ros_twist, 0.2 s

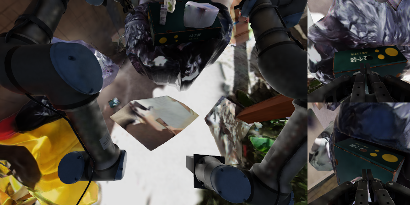R 894 -430 643, 50 47 -72, -74 -19 -64, 3. L 810 158 674, 24 -33 -91, 96 20 18, 4. Camera 112 -42 1200, 31 7 -95, 8 -100 -5

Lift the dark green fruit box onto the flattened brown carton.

right_twist: {linear: {x: 0.048, y: -0.003, z: -0.019}, angular: {x: 0.11, y: 0.04, z: -0.09}}
right_gripper: {position: 0.001}
left_twist: {linear: {x: 0.129, y: -0.062, z: 0.015}, angular: {x: -0.10, y: -0.01, z: -0.03}}
left_gripper: {position: 0.000}
